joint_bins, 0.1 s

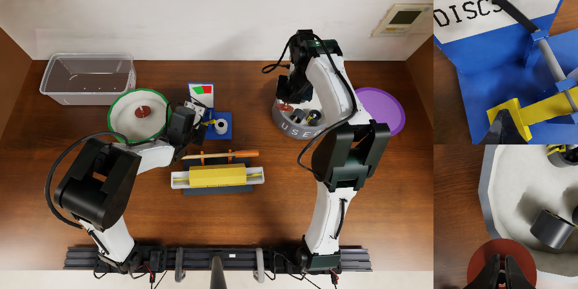R joints 4 129 121 -75 2 15, 472 -223 142, 14 -2 -99, -19 -98 -1, 7. L joints -23 111 51 16 -4 -1, 431 74 45, 68 -24 -70, -33 -94 0, 0. Camera 43 1 785, 39 1 -92, 1 -100 0

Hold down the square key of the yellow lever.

129 126 124 130 122 115 0 128 128 128 128 128 128 0
